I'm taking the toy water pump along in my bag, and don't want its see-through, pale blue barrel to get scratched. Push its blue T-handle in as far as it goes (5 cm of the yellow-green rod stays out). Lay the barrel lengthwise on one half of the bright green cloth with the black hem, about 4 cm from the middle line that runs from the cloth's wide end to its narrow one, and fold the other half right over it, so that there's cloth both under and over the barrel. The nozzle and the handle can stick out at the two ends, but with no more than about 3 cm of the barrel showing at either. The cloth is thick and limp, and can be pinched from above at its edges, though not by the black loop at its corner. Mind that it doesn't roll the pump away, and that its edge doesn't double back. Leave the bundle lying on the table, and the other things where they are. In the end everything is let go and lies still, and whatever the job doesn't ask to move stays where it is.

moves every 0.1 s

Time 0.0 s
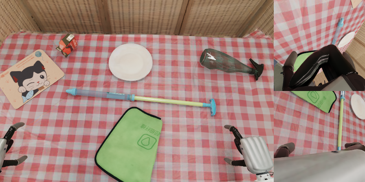C569 R583677266447577535497457590101e612604194 L410673269558571540503449586102e376607198

R503504508497501499487 L509505511497500501494
R506509516495502498487 L519509522494500503493
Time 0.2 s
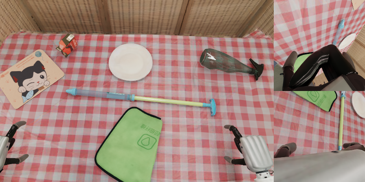C569 R584679268448578533498460591093e611604196 L412675272556573539503452587100e377607200

R507509520494502498495 L526509526494501502500
R507509520494502497489 L525509525494501502495
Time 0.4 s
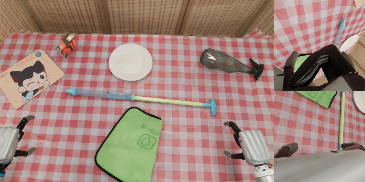C569 R586681272449581531498464593087e611603199 L417677277554576535505455589096e378607205

R508509521494502497488 L525510526493501502495
R506509519494502498494 L526509526494501502500
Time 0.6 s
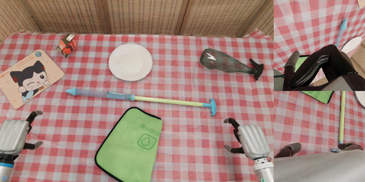C569 R587682275451582528499467594078e611601201 L420679281553579532506459591092e379607208

R508509520494502497488 L526509526494501502495
R508509521494502497488 L526510526493501502495
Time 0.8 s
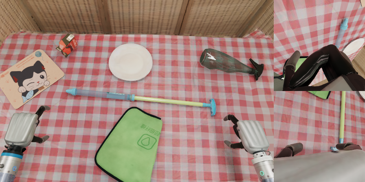C569 R589685279453585524501473596068e610600204 L426681287550582528507464593088e382608215

R508509520495502497500 L526509525494501502500
R508509520495502498488 L526509525494501502494
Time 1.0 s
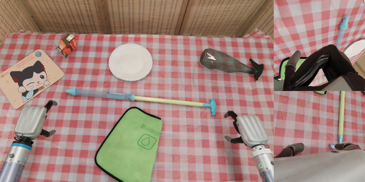C569 R590687283455586522502476597062e609599207 L431683292548584524508469595085e385608220

R508510520494502498487 L526510526493500503494
R507509520494502497500 L525509526494500503500
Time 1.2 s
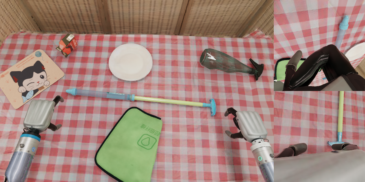C569 R592689287456588519503481598052e607599210 L435686297546587520508474596081e389608225

R506509520494502497488 L527509526494501502495
R507509521494502497488 L525510527493501502495
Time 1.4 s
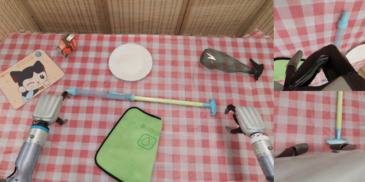C569 R594691291458590515504485599041e606598213 L440688302544588515509478597077e393608231

R507509521494502498500 L526509527494501502500
R507510520494502498488 L525509526494501503495
